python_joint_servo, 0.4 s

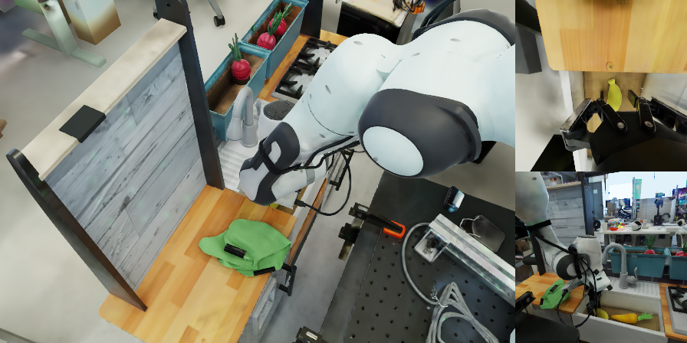R joints -10 73 -8 -90 22 162 51, 574 -193 -65, 0 -1 -100, 99 12 0, 53. Camera 338 324 857, 28 -51 -81, -87 -48 0
arm.servo_j([-0.167, 1.269, -0.134, -1.569, 0.380, 2.829, 0.885])
arm.gripper.move(0.053)

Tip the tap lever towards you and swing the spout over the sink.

arm.servo_j([-0.153, 1.147, -0.146, -1.679, 0.375, 2.813, 0.884])
arm.gripper.move(0.054)
